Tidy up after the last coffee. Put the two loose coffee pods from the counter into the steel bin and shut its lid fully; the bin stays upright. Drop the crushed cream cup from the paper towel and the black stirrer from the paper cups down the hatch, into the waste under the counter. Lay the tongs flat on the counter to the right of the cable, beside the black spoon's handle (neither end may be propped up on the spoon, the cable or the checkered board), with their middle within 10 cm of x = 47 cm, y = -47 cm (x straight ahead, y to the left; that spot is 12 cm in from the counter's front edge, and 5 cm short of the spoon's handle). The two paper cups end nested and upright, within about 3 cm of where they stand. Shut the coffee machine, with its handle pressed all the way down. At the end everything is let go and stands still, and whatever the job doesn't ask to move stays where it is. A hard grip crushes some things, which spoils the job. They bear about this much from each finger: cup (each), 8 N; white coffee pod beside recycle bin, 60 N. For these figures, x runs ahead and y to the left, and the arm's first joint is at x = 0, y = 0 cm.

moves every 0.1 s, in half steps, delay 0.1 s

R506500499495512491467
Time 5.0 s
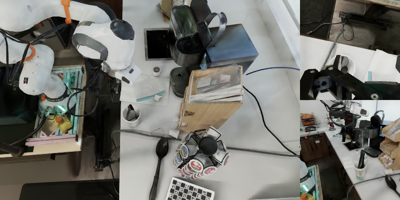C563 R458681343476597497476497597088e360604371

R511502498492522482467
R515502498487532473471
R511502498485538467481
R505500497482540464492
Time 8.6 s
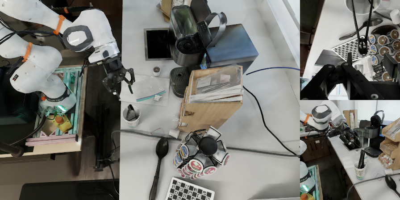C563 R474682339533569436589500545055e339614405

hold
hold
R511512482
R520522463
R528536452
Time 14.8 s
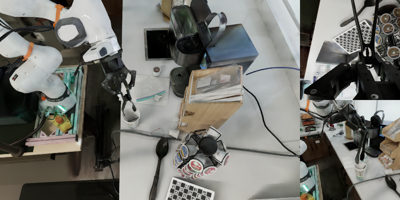C563 R479660323532574440590496543021e346610398

R545516393530512508490
R546518395532512507490
R546520395532512507490
R543522394532512507490
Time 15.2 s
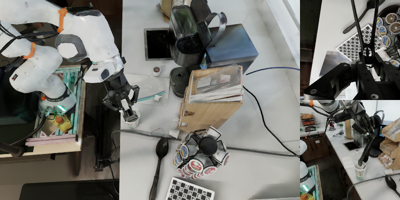C563 R482663309527582450593491537021e355606390

R540524394530512508490
R540526394530512508490
R538528395532514507490
R537532393532514507490
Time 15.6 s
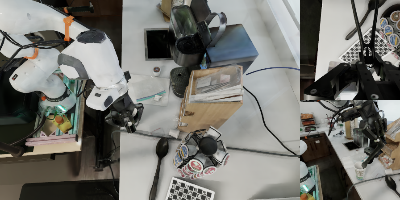C563 R484666296523590462595488529021e366603380

R537534393533514509490
R535538392533512509490
R535540392533512509490
R535544392532512507490
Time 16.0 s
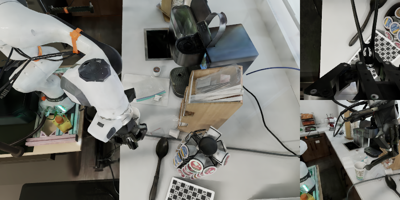C563 R486671283519595476597486521021e377604370

R533548393532514507490
R532554396535514508490
R529560398535514508490
R525566400535514508490
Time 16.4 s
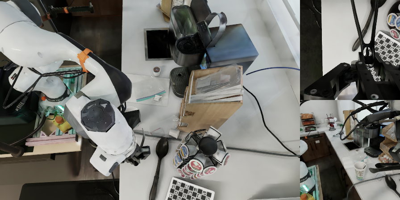C563 R488677271516598491598485512021e389608359

R525572403535514508490
R521580409535514508490
R519586413535514508490
R515592422535514508490
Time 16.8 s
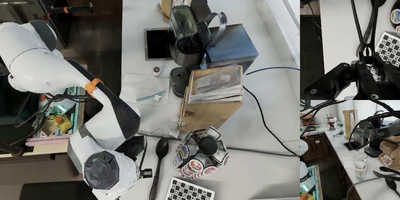C563 R489686261514599508599486503021e400616345

R511596427533514509490
R507600436532514507490
R506604443532514507490
R502606452529514506490
